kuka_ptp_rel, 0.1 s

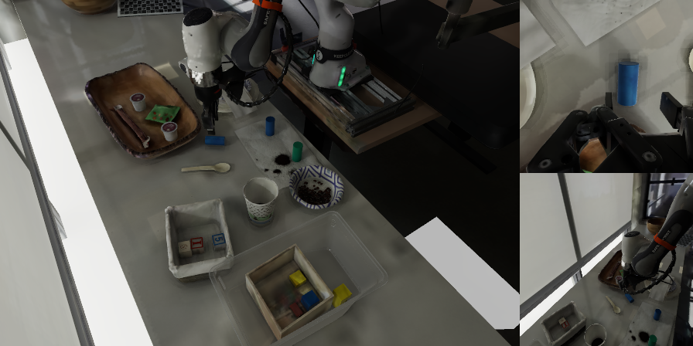R joints 22 14 -15 -140 6 154 37, 479 55 82, -1 0 -100, 58 82 -1, 57. Camera 805 874 871, -33 -56 -76, -86 51 0

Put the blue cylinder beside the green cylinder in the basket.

PTP_REL {A1 -1.01, A2 2.20, A3 1.21, A4 0.17, A5 1.08, A6 2.38, A7 -1.09}
GRIP(56.5)
